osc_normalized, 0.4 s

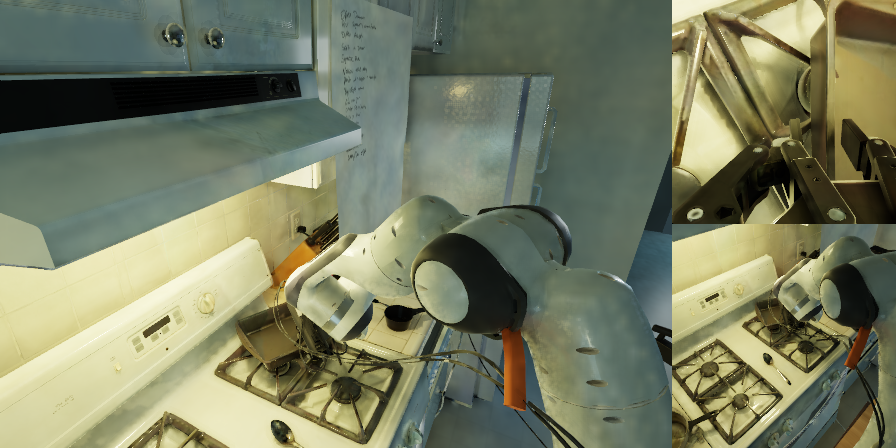R 619 -289 76, 55 3 -84, 77 -41 49, 36. Camera 175 351 763, 43 -81 -39, -88 -47 0

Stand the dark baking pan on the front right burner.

[0.029, 0.004, -0.042, 0.000, 0.000, 0.000, 0.19]
